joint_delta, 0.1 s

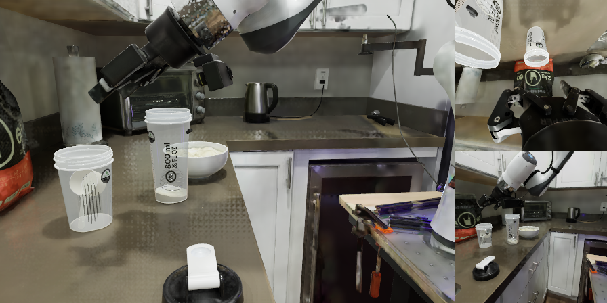R joints 10 6 -12 -121 -99 175 107, 684 36 225, 78 -14 -61, 18 98 1, 88. Camera 525 563 270, -6 -97 -25, -100 6 0

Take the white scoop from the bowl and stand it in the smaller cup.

R504465500460558484437499
